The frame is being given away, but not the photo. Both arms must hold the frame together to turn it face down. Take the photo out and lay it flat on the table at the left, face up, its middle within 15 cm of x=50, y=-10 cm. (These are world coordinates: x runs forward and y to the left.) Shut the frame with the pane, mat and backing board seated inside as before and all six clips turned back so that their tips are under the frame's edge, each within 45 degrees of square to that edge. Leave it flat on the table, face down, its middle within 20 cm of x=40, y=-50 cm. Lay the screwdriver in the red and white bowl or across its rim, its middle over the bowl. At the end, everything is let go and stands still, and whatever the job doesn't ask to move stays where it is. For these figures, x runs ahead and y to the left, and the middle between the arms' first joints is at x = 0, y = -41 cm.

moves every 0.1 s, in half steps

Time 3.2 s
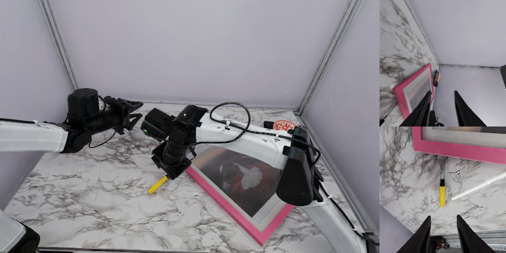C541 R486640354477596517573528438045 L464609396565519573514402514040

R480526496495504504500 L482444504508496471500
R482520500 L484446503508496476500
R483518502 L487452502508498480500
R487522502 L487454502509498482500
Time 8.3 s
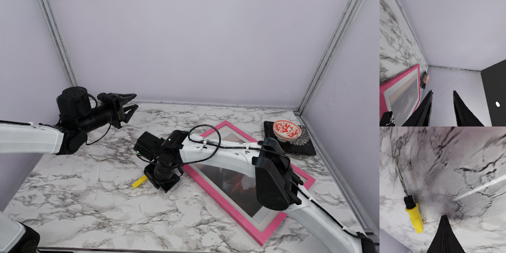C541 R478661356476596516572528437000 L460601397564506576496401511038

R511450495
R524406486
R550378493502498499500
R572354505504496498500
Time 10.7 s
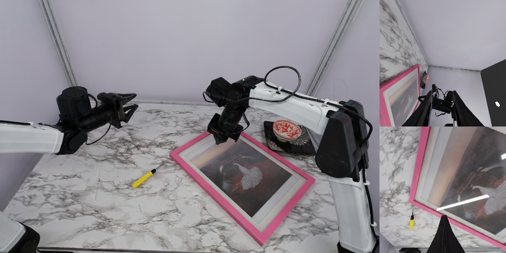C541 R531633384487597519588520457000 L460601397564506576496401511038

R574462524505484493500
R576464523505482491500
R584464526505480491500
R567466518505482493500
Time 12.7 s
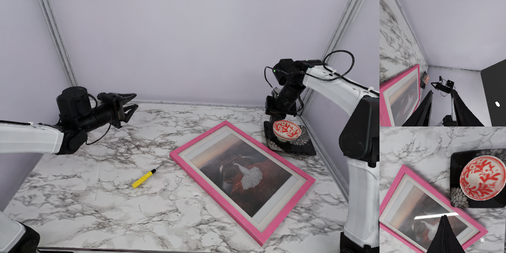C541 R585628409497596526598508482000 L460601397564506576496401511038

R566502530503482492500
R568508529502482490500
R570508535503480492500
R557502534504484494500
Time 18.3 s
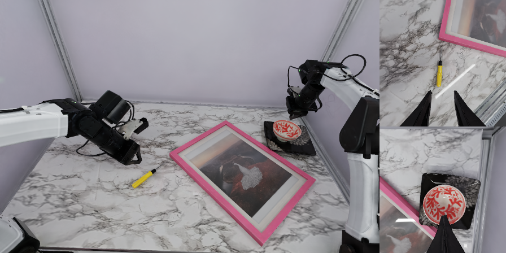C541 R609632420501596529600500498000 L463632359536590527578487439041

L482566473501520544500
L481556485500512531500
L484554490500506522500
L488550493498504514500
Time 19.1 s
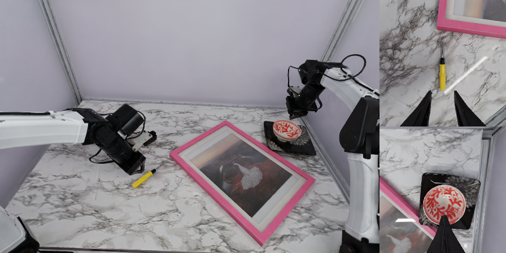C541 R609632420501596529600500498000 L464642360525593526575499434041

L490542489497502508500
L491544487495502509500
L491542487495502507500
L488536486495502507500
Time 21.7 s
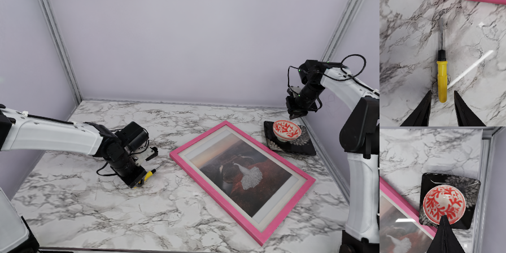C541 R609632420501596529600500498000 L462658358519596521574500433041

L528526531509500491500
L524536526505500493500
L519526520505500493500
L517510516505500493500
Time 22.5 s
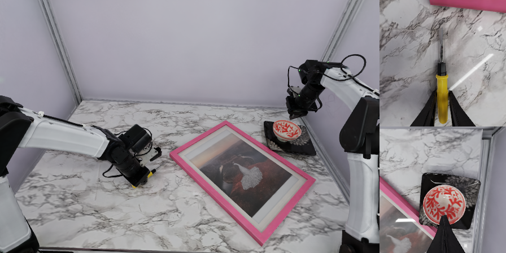C541 R609632420501596529600500498000 L465662361522595524574500432021

L504506505502500499475
L503500501500500500483
L503500501500500500483
L503500501500500500483
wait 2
L520466490500486500490
L537434480500474500490
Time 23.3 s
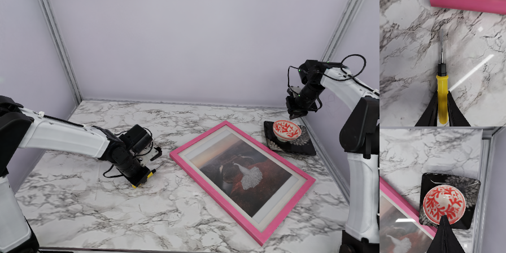C541 R609632420501596529600500498000 L466661360520595524575501434017

L555426471499460498490
L563424474503452496490
L557444476505442496490
L548462476504438498490
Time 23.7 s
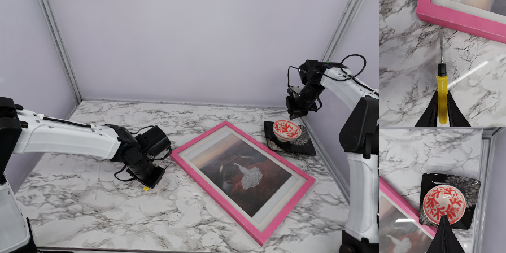C541 R609632420501596529600500498000 L477653354517595527585500447017

L548478476502436499490
L548488479502434499490
L548488479504434498490
L549484478504434500490
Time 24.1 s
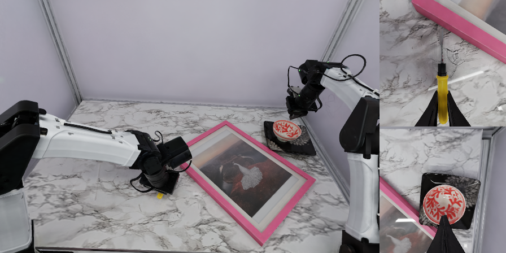C541 R609632420501596529600500498000 L487654348508595530595501470017

L549482478504434500490
L546484480504438500490
L525484488504450500490
L513494491505460502490
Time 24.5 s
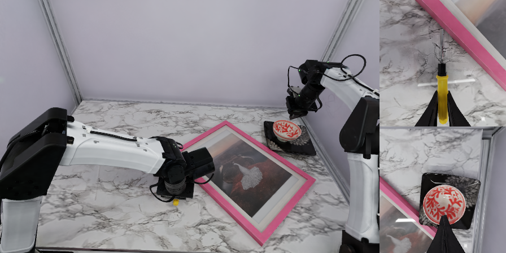C541 R609632420501596529600500498000 L496654344502595532600500493017

L506498495505468502490
L510502497505474502490
L512502501505478502490
L513496500505482502490
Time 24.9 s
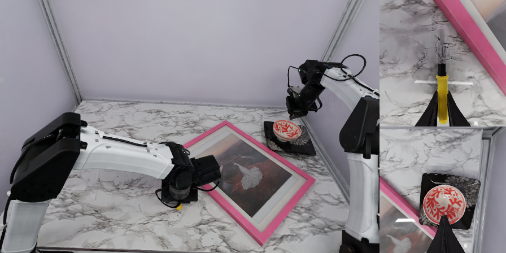C541 R609632420501596529600500498000 L498657342498595531600501505017

L514492502506486499490
L512492501506488499490
L510492502505488502490
L513492503505488502490
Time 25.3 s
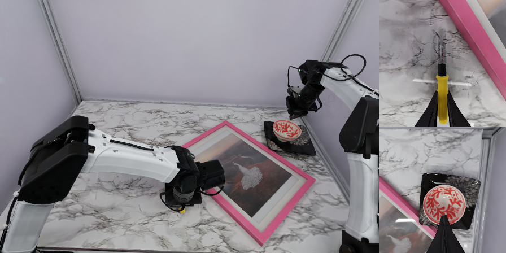C541 R609632420501596529600500498000 L500659341496595531600501509017

L509490505505490502490
L501488506505494502490
L497484508505496502490
L496482511505496502490
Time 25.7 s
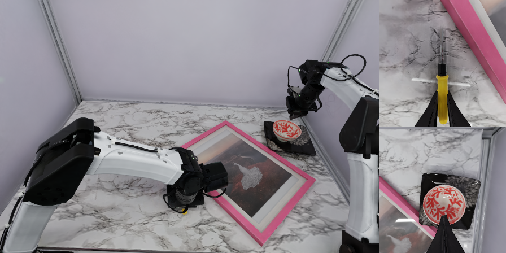C541 R609632420501596529600500498000 L501659340496595531599501512017

L498482510505496502490
L498482510505498502490
L498484510
L496490506
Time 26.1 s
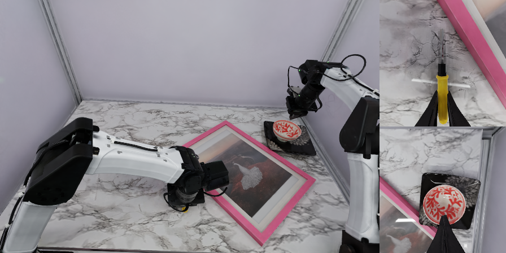C541 R609632420501596529600500498000 L501658341495594533599501512017

L497494504
L500494500
L503496501
L503496501
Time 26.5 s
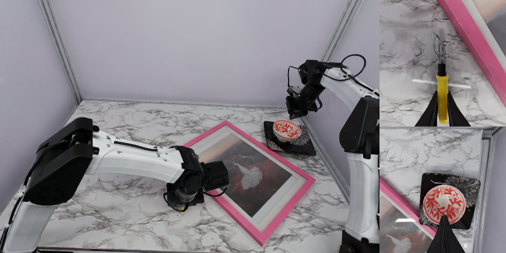C541 R609632420501596529600500498000 L500658341494594533599502513017

L503496501
L502496499
L504496498
L502498499
L503498501
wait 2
L502506499
L502516499
R476500483501500502514 L502520499
R451502464501498502507 L500526500
R432502448501498502506 L497532499
R430482457507496501500 L492534497
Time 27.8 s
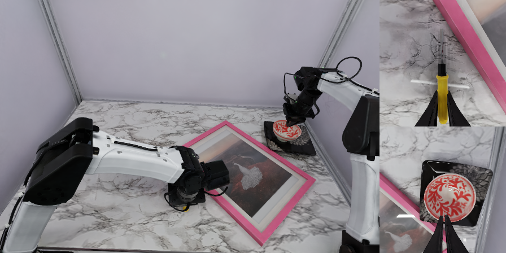C541 R604637413500597523600500499005 L502658342496594534599499512017

R425466465515498499500 L489534496
R431468463515500499500 L487532495
R430480452511502499500 L487530495498500505490
R444484463509502500500 L487530495498500505490
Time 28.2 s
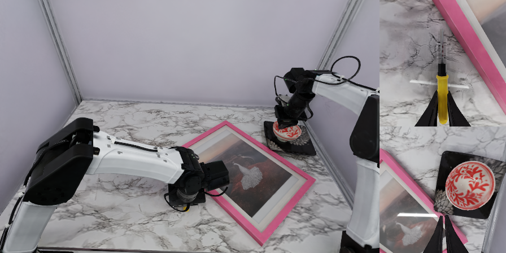C541 R593635406499597526600500502005 L502658342497594534599499512017

R441486462509502500507 L487528495498500505521
R442488459509504500507 L487524497498500505521
R436490447509502500505 L495518498497500504520
R443486457509502500500 L496512497
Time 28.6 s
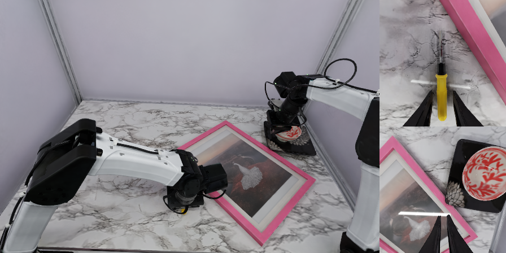C541 R583635399499597526600500504012 L501661341495594534599501513037

R443484457509502500500 L498482492
R443486457509504500500 L499448485
R438494446506504499500 L502420481
R447494455506504499500 L505416482
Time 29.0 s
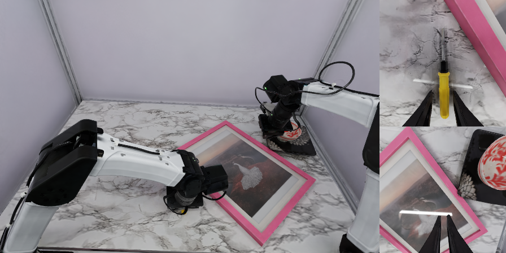C541 R574634392498596527600500506012 L500659340493594533599503512037

R447492455507504501508 L498402501505496487500
R446492453507504501508 L480394519506492477500
R439496443506504499505 L468386531509490469500
R448494452506504499500 L471404532506490472500
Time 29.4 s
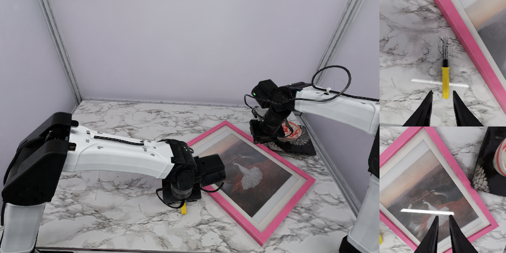C541 R564634384498596528600500507019 L498648341499594535599496514037

R448494452506504499500 L476416538507490470500
R452496452506506499500 L483428537507492470500
R443498443506504499500 L476430536508492467500
R452496452506504499500 L485432532507496470500
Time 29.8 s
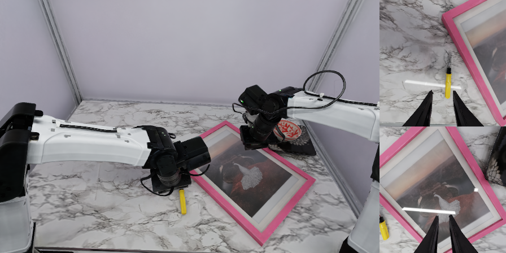C541 R555634377498596528600500509019 L492641346506592539597485520037

R451496450506504499508 L492432533507498465500
R452496452506506499508 L493440535507498465500
R444498441504506500505 L487446537508498462500
R455498449504504500500 L494450534508498467500
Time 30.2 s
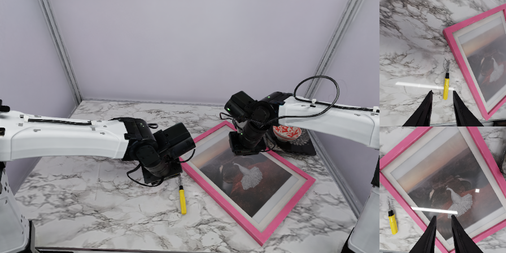C541 R545634370496595530599500510027 L488636350515589542594473523037

R458498447504506498500 L497446535509500464500
R459500449504506498500 L501446538510500462500
R450500438503506496500 L493446541511500459500
R460502446503504496500 L498448537510500466500
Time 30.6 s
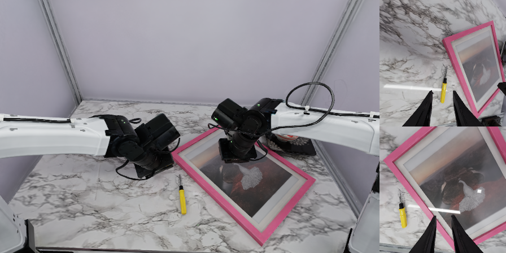C541 R536634362495595531599502512027 L484633355524586545589461526037

R459502449502506495508 L502442537511502463500
R457502454502506495508 L504442536513502463500
R445504447502506495505 L493446541514500460500
R455508453501504493500 L497446535514500464500
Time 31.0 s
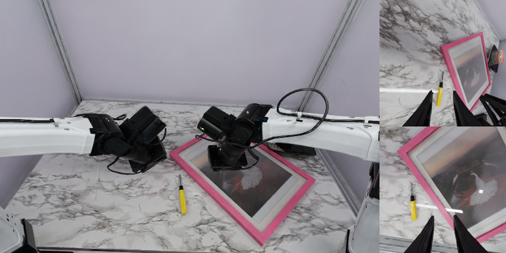C541 R526633354494595531599503513034 L481630360532581549582450528037

R458510451501504493500 L502440537515502462500
R459510453503506492500 L505438538516502461500
R449508445503504492500 L497436544516502459500
R459508453503504492500 L500440536515502463500
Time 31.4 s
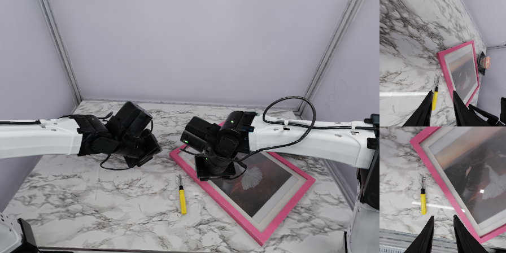C541 R517634346493595531599503514034 L478627365540575553574440529037

R461510452503504492508 L501434538517502463500
R462510454503506492508 L501434538518502460500
R450510449503504492506 L494432543517502458500
R461510452503502492500 L498434537517502463500
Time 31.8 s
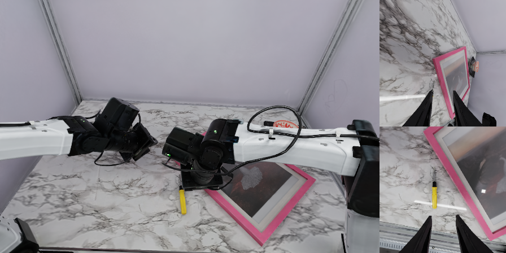C541 R507634339492595531599503515042 L475625370547568557565430529037

R467528460502504490500 L496426542519502457500
R472542471504506489500 L492418548523500451500
R480564496505506491500 L482414558524496444500
R490584512505506491500 L481408561525496441500
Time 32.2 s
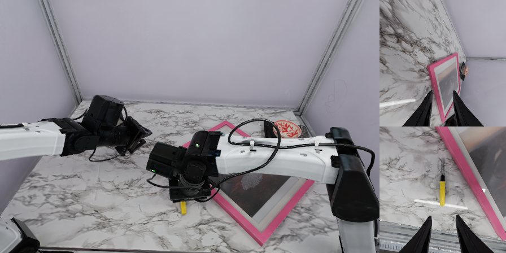C541 R502640335494595531599501515042 L470622377553557563552420529037

R502576521504504494500 L494410547525500447500
R506554522505504496500 L493404550527500447500
R506534517505504496500 L488400553530498443500
R506520513505502497500 L482400558529498441500
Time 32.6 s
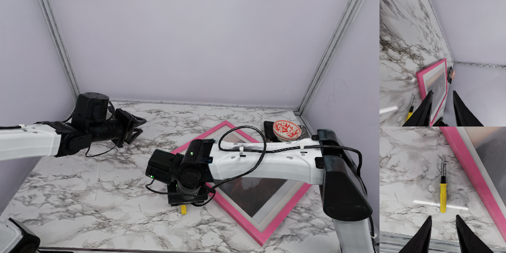C541 R501646336495595531599501514042 L466616385559541569533409526037

R508518507505502496500 L480406554527498447500
R510518506504502494500 L489414546525500452500
R513518505504502494500 L500428527523504464500
R513518505503502492500 L499432521521504470500
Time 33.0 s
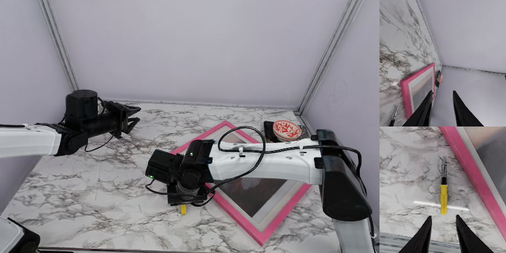C541 R501647337495595532599501513042 L462610392562526574515404522037

R511514504504502494500 L497438517520504472500
R505506502 L494442519519504475500
L493448517517504476500
L494450514516504479500
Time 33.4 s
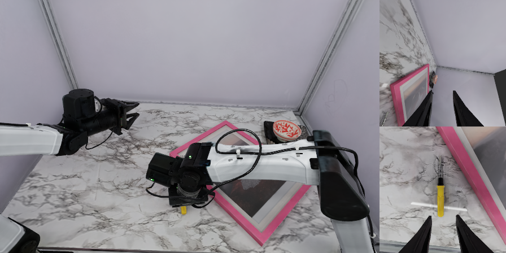C541 R502648337498594533599498513042 L461608395562519576506402519037

L493450512517504480500
L493450512517504480500
L494454510516504483500
L498458505515504486500
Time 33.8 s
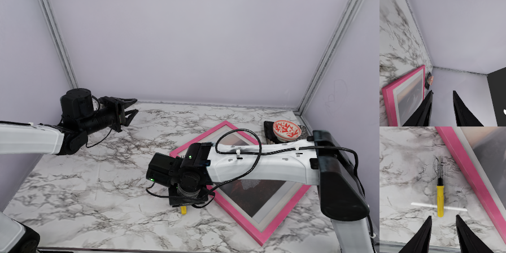C541 R502648338498594533599498512042 L460606397562514577500402517037

L500460500515506490500
L502462499513506491500
L502464499513506494500
L502468499511506495500
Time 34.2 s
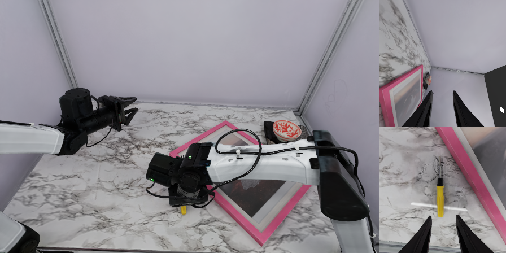C541 R502648338498594533599498512042 L460604397563511577498401516037

L500472500511504495500
L502476499509504496500
L502482499505502497500
L502490499
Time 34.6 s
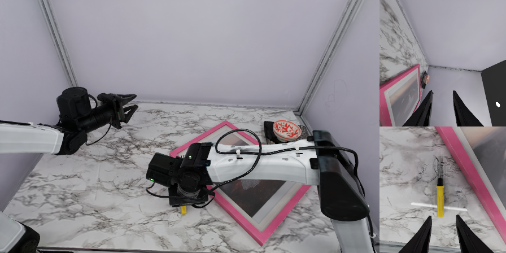C541 R502648338498594533599498512042 L460602397564506576496401512037

L500496500
L498496501
L498496501
L498496501
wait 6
L500496500
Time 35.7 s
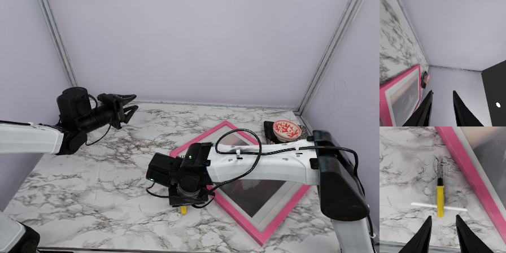C541 R502648338498594533599498512043 L460602397564507576496401513037

L500494500
L500494500
L500492500
L500494500
